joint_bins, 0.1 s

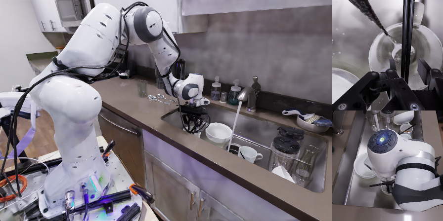R joints 17 45 -9 -106 8 147 -19, 605 78 -101, -6 -4 -100, -40 92 -1, 38. Camera -17 -500 467, 52 72 -46, 80 -60 -2

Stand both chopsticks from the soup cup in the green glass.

128 128 128 128 127 128 128 112
